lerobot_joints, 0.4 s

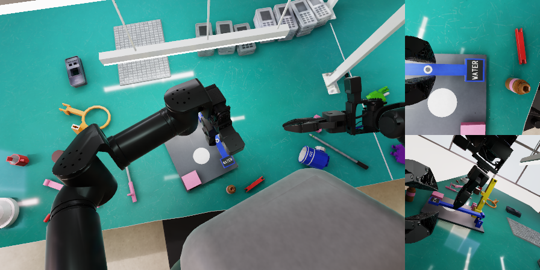R joints 5 -60 6 -89 -65 45 70, 335 -265 149, 15 96 -25, 46 -29 -84, 34. L joints -62 17 -84 -83 -21 -9 -85, 353 -45 63, -20 -5 -98, -24 97 0, 20. Camera 168 51 861, 27 -6 -96, -21 -98 0
{"right_j1.pos": 4.6, "right_j2.pos": -60.2, "right_j3.pos": 6.1, "right_j4.pos": -89.1, "right_j5.pos": -64.9, "right_j6.pos": 45.2, "right_j7.pos": 69.7, "right_grip.pos": 37, "left_j1.pos": -61.8, "left_j2.pos": 16.7, "left_j3.pos": -84.0, "left_j4.pos": -82.9, "left_j5.pos": -20.8, "left_j6.pos": -9.0, "left_j7.pos": -84.7, "left_grip.pos": 21}

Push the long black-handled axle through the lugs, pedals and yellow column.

{"right_j1.pos": 4.6, "right_j2.pos": -60.2, "right_j3.pos": 6.1, "right_j4.pos": -89.1, "right_j5.pos": -64.9, "right_j6.pos": 45.2, "right_j7.pos": 69.7, "right_grip.pos": 37, "left_j1.pos": -61.4, "left_j2.pos": 16.4, "left_j3.pos": -84.5, "left_j4.pos": -81.7, "left_j5.pos": -21.3, "left_j6.pos": -9.7, "left_j7.pos": -83.6, "left_grip.pos": 0}
